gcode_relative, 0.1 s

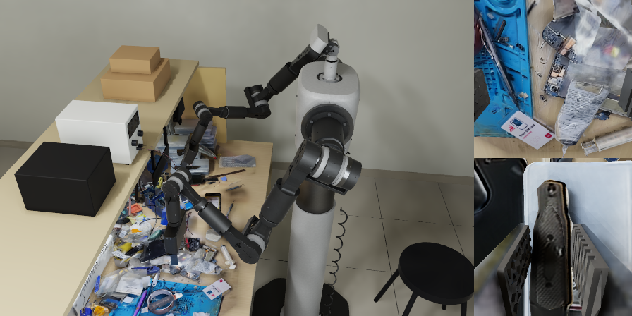R 617 -174 53, 42 9 -90, 20 -98 -1, 24. L 482 439 118, -1 2 -100, 0 -100 -2, 80. Camera 111 1552 1314, 12 -82 -56, -99 -14 0

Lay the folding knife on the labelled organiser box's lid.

T1 G91 G1 X0.1 Y-0.3 Z0.8 A0.1 B-0.1 C-0.1 S0.0
